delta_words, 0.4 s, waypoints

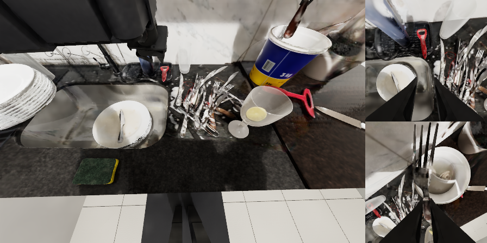R 363 76 455, 15 97 21, 83 -1 -56, 14. L -88 202 364, 3 90 43, 100 0 -8, 36. Base. Camera 357, 1 87 50, 100 -1 0

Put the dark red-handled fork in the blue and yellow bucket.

R right 48 up 6 away 14 tipaway 5 cw 4 tipright 3 close 6 L right 0 tipaway 0 open 1 B500500500
